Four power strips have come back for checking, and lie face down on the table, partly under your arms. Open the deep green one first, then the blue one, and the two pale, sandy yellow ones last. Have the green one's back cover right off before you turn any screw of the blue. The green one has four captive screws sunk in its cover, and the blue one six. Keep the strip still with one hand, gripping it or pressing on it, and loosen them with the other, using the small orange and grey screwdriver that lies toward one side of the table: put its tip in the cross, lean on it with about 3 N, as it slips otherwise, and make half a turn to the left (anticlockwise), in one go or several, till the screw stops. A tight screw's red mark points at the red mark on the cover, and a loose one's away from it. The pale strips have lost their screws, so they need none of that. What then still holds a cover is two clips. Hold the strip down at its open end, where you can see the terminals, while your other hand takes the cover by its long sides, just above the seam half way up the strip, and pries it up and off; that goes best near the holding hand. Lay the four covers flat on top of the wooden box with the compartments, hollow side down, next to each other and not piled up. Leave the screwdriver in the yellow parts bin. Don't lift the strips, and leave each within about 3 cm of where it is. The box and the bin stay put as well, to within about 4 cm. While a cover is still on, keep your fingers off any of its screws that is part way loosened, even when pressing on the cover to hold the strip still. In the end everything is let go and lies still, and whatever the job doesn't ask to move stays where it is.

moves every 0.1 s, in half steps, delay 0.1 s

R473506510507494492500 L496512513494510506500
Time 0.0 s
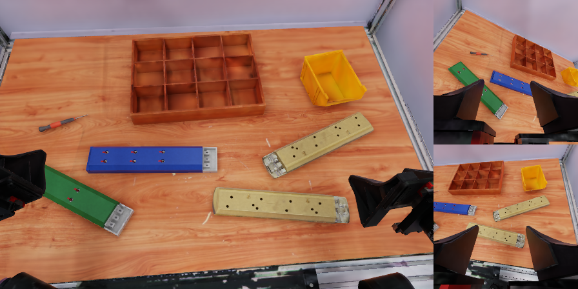C562 R572604296479526594598513518089 L433612301490523597590460519089

R444514521514486484500 L490522524488518511500
R434516528518484479500 L489528532487522515500
R453506546526502479500 L512528540485542518500
R471494562532516479500 L535526546487558519500
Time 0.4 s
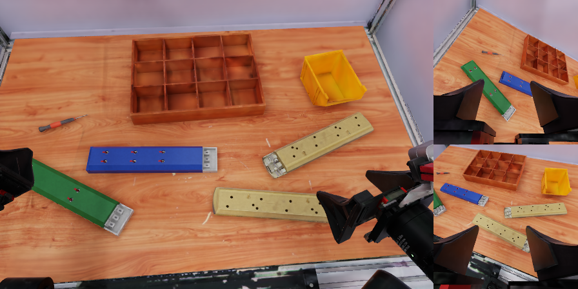C562 R557610298463527589593500538089 L427618304489533594591466523089

R463488555534510482500 L528516543492554518500
R447486550534500480500 L515514543493550521500
R440484547536496480500 L513514542494550523500
R443482544535494484500 L508508540497544522500
